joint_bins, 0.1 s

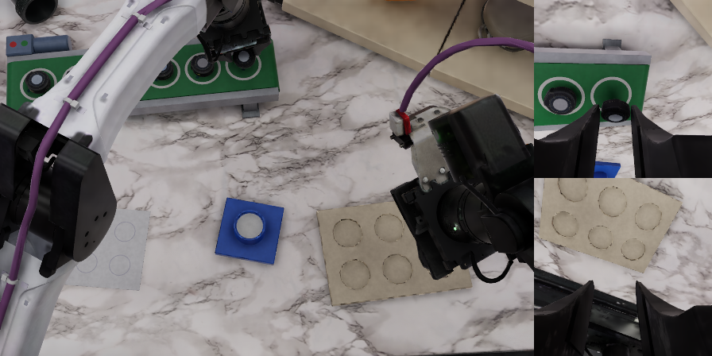R joints 28 77 58 -52 0 -2, 227 -180 117, 27 16 -95, 51 -86 0, 44. L joints -27 142 137 -61 -6 -41, 489 54 90, 40 -7 -91, 22 -96 17, 28. Camera 23 18 853, 35 0 -94, 3 -100 1

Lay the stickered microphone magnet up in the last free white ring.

128 128 128 128 128 128 132 128 128 127 128 128 128 0
